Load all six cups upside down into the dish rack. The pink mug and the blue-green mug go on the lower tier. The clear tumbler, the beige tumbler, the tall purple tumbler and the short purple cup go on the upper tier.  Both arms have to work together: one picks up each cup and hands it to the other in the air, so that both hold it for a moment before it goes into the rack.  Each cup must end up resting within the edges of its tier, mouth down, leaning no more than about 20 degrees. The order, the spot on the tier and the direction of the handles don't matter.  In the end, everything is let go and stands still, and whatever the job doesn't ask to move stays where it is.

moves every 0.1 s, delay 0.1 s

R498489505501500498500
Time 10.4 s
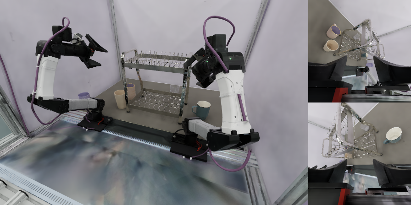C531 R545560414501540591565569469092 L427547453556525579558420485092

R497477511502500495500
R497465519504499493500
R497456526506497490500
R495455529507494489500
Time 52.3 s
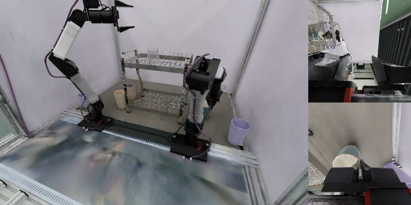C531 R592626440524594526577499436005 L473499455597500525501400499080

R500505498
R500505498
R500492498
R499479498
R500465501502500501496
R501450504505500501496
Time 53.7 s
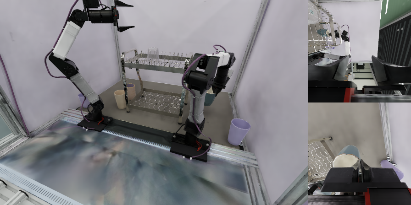C531 R596602444522590537575509435005 L473498455597500525500400499080

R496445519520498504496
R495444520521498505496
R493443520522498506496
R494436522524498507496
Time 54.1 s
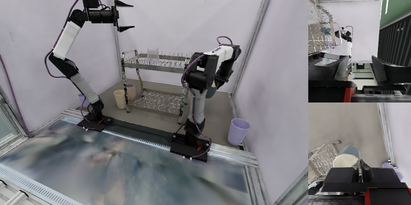C531 R598591448520585548575518436005 L473498455597500525500400499080

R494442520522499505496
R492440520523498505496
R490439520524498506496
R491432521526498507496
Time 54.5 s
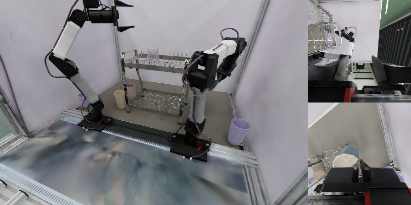C531 R599581451518579559574528439005 L473498455597500525500400499080

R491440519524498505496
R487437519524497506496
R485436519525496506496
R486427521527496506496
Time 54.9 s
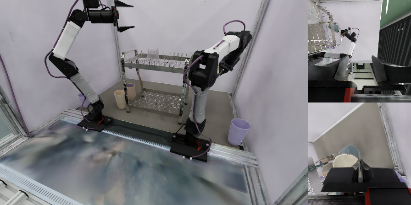C531 R600571455516571568572538442005 L473499455597500525501400499080

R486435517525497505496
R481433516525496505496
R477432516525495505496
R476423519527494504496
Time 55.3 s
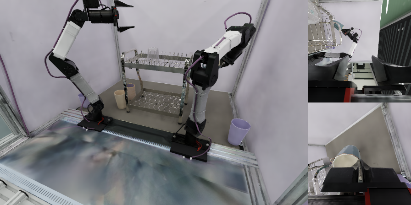C531 R600561459514562577570548447005 L473499455597500525501400499080

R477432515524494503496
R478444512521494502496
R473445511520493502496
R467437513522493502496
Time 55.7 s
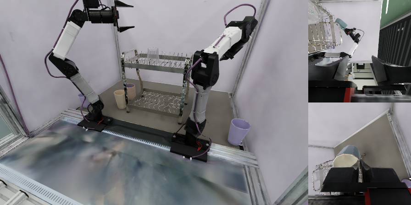C531 R598551462513554583568557453005 L473499455597500525501400499080

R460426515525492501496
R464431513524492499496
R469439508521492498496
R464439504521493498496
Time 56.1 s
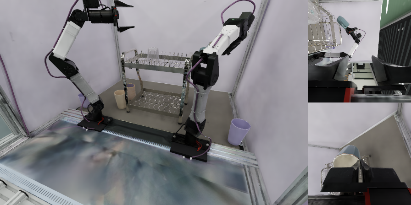C531 R594545466510547587566563459005 L473499455597500525501400499080

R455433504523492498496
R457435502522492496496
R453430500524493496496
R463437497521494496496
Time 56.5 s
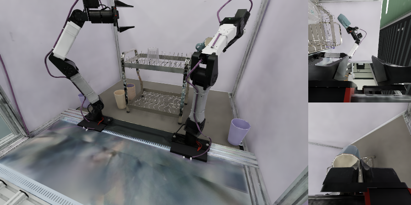C531 R587539469506542591566567465005 L473499455597500525501400499080

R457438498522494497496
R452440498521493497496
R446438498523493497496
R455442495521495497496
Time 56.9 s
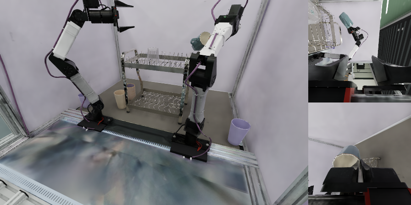C531 R578532471502534594567570474005 L473499455597500525501400499080

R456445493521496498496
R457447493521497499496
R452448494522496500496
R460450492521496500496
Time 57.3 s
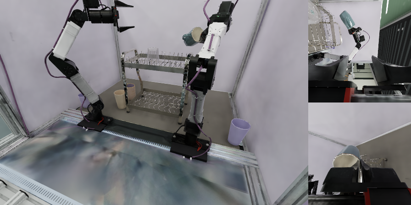C531 R565527472497527596568571482005 L473499455597500525501400499080

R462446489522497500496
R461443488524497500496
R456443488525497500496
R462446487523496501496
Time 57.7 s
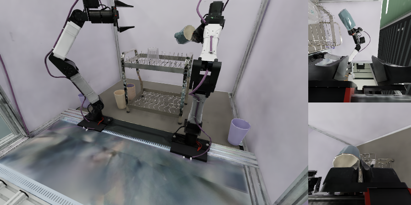C531 R553525473492522597569572490005 L473499455597500525501400499080

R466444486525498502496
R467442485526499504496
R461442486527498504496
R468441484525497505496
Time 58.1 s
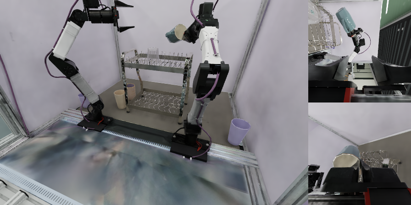C531 R540524472486516598570571498005 L473499455597500525501400499080

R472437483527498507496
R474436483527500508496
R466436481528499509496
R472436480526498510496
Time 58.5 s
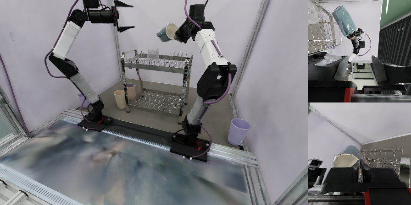C531 R527522472480510597571570507005 L473499455597500525501400499080

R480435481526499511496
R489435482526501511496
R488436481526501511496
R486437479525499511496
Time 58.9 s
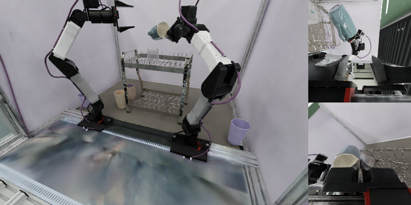C531 R515520471475504597570570515005 L473499455597500525501400499080

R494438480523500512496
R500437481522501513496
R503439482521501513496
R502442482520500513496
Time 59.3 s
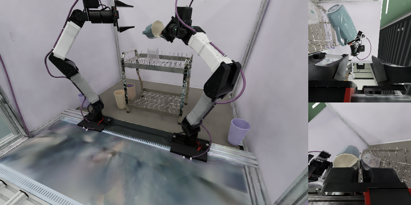C531 R509518470473498596570569521005 L473499455597500525501400499080

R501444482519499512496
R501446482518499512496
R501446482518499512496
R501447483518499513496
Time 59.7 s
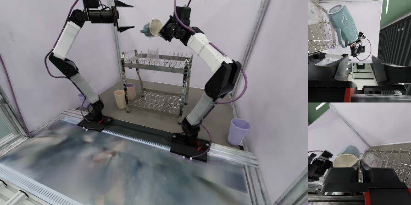C531 R506517469473495596570568523005 L473499455597500525501400499080

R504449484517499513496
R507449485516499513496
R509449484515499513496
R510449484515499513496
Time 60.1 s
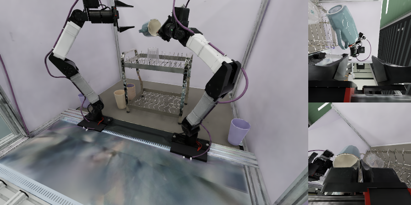C531 R505516469473493596569568525005 L473499455597500525501400499080

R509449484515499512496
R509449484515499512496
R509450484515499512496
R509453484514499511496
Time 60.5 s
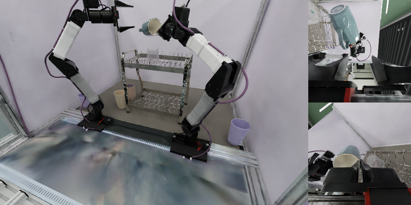C531 R505515469473491596568568526005 L473499455597500525501400499080

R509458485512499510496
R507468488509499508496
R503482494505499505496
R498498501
